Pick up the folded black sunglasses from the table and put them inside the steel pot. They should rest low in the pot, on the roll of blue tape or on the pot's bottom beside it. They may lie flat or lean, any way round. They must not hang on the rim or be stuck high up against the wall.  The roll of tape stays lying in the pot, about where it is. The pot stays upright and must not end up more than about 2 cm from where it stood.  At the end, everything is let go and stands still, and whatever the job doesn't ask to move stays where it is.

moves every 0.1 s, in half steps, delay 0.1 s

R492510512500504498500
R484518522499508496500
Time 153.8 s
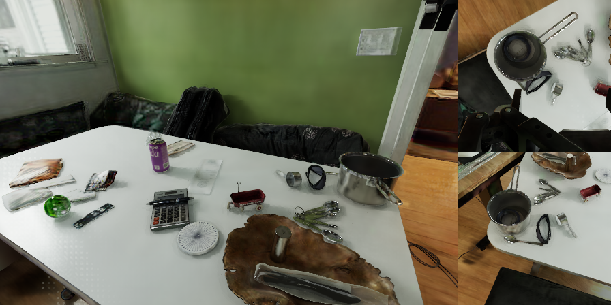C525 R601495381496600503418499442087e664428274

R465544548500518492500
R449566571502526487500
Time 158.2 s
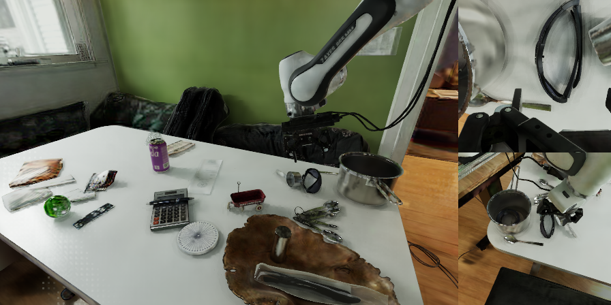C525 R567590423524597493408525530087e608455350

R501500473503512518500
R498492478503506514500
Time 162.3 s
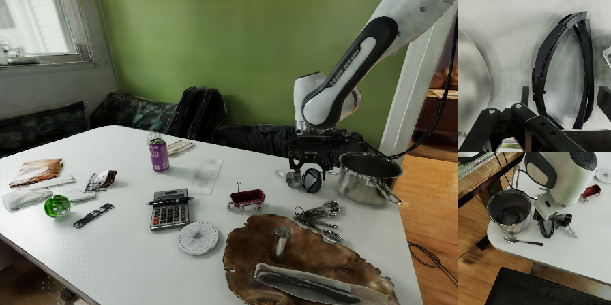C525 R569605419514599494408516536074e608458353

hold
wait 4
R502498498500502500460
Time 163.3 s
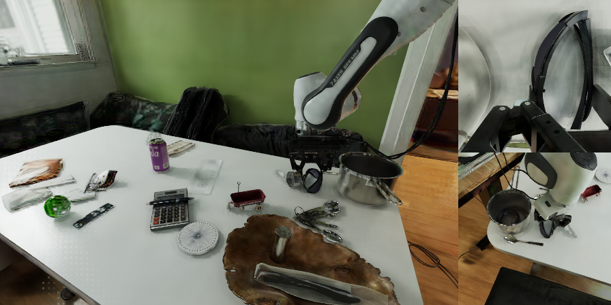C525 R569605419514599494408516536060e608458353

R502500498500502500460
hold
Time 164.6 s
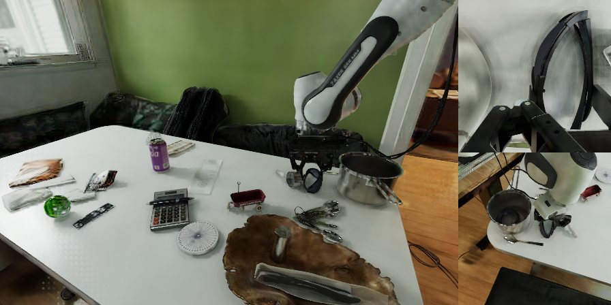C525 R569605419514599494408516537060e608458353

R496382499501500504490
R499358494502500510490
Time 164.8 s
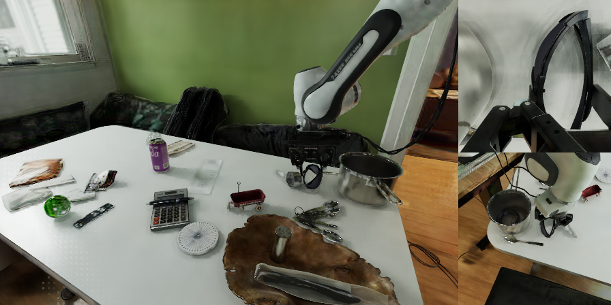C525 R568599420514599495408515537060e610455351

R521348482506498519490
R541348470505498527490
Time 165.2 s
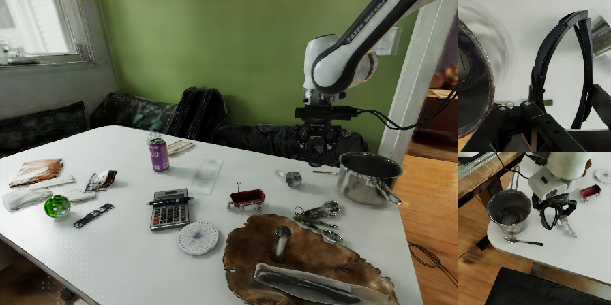C525 R571579421507600499408507539060e618443342

R621426440502494512490
R626452436502494508490
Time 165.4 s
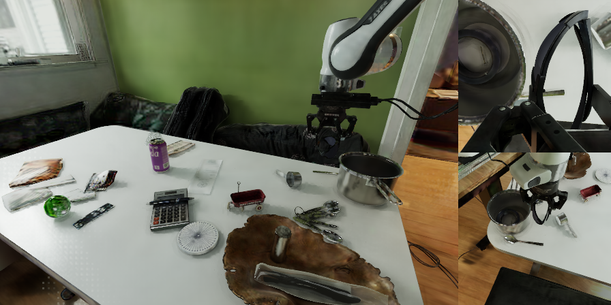C525 R579572418503600499408503539060e624436336

R617480440501494506490
R608496446501494506490
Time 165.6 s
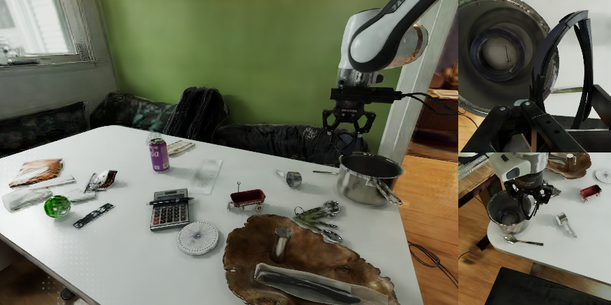C525 R589569414503600499408503539060e629432330

R584508459501494506490
R565514469501496506490
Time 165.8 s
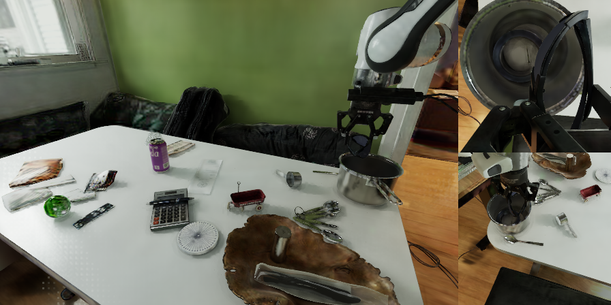C525 R598569410503600499408503539060e632430326

R537510482501496506490
R519506492503496505490
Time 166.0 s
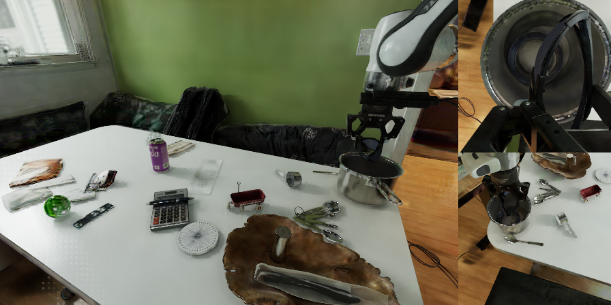C525 R603571407503600499408503539060e634429325

R504498501503494505490
R499492506503494505490
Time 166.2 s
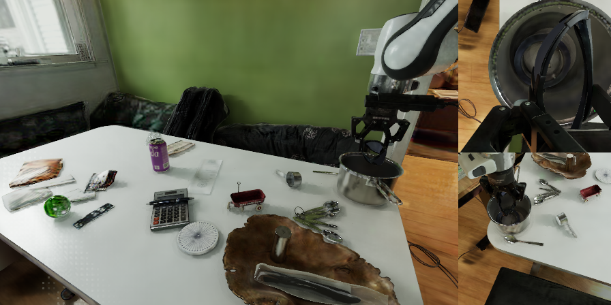C525 R605572406502600499408503539060e634429325

R498490509503496505490
R498488511503496505490
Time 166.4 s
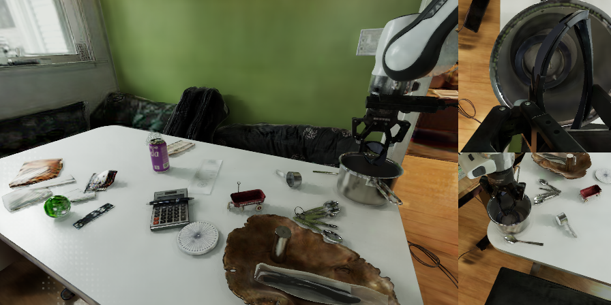C525 R605573405502600499408502538060e634429325

R498490511501496506490
R498490511501496504490
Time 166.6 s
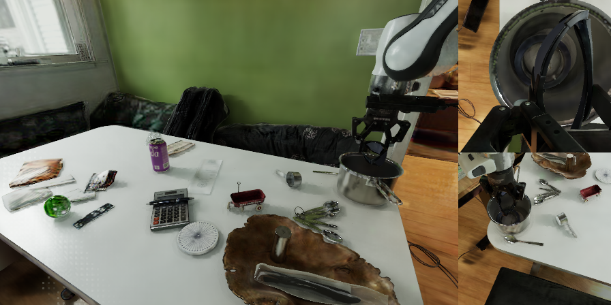C525 R605573405502600499408502538060e634429324

R500492508
R497494507
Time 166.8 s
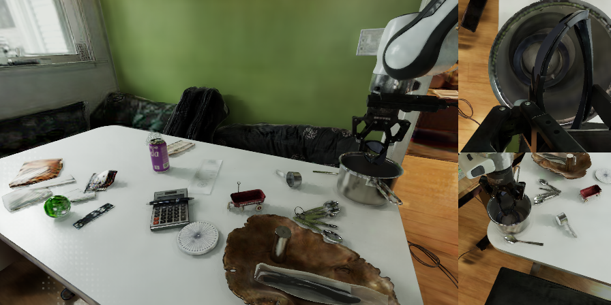C525 R605572406501600499407501538060e634428324

R497496505
R496498503
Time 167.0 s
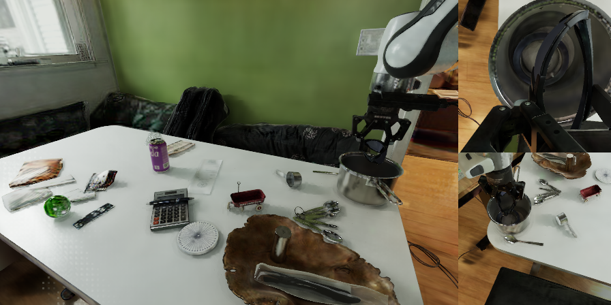C525 R605571406500600500407500537060e635428324

hold
hold
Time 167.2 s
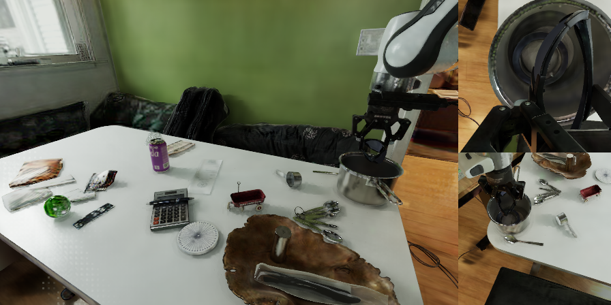C525 R605571406500600500407500537060e635428324

hold
R500510502
R500520502
R502542502
R503562504
R501582504
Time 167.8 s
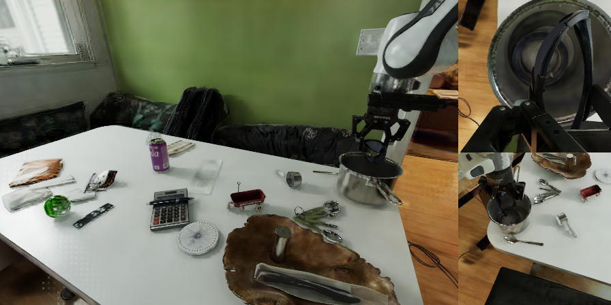C525 R605573406500600500407500537060e634429325

R501594504
R501596504
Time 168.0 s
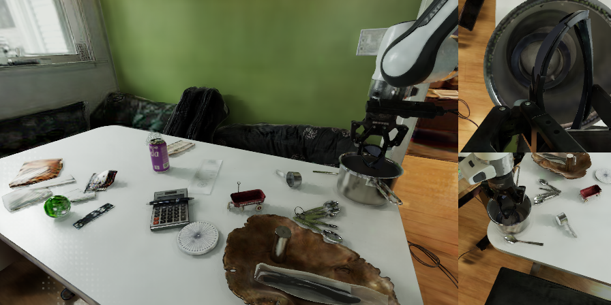C525 R605577406500600500407500537060e633430328

R499594504
R497584505
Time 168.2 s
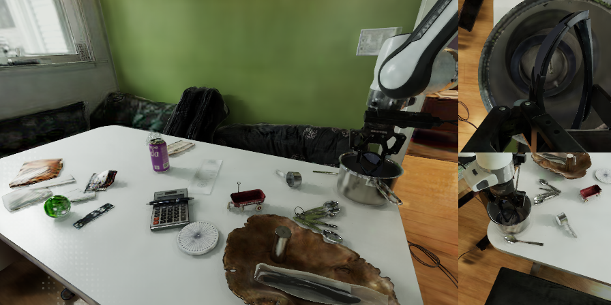C525 R605584406500600499407500537060e631433333

R495576507
R495562507
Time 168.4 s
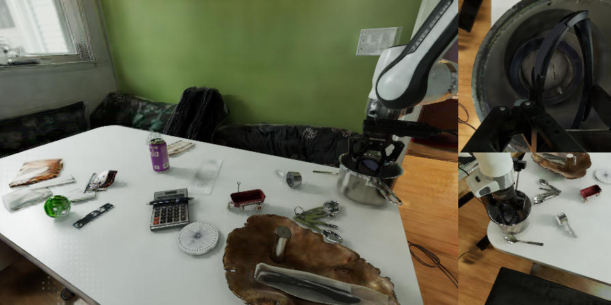C525 R606589406500600499407501537060e629435337

R495552505
R495538503
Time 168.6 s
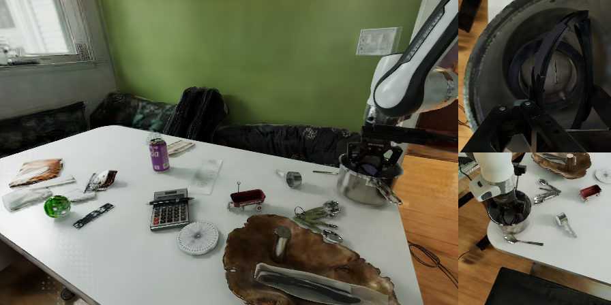C525 R606593406500600499407501537060e628437340

R496528501
R496520501
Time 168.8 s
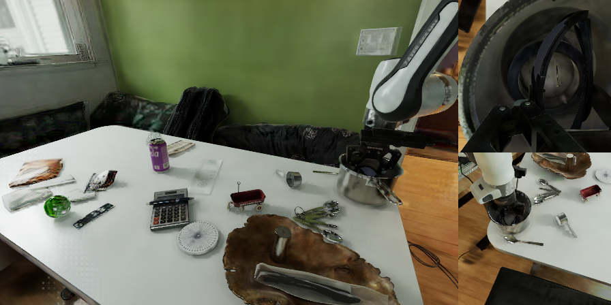C525 R606595406500600499407501537060e628438341

R494514501
R494512501
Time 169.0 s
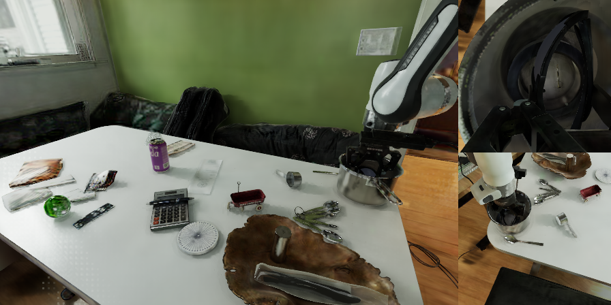C525 R606596406501600499407501537060e627439342

R494510501
R496510501
R496510501
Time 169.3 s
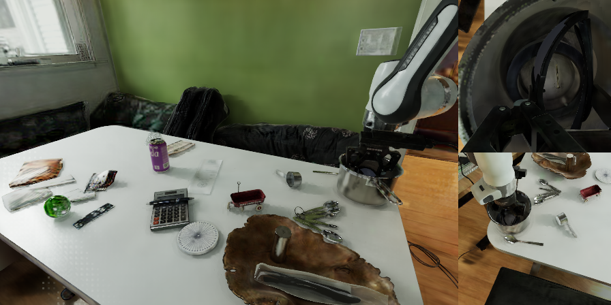C525 R606596406500600499407501537060e627439342

R498508500
R498506502
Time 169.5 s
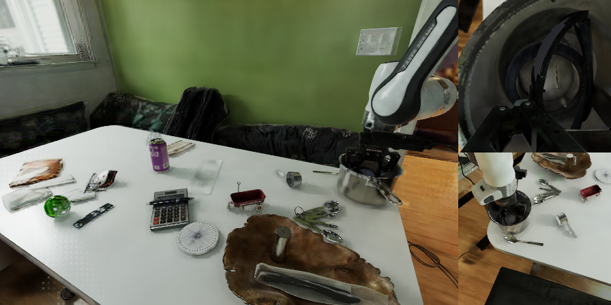C525 R605597406500600499407500537060e627440343

hold
hold
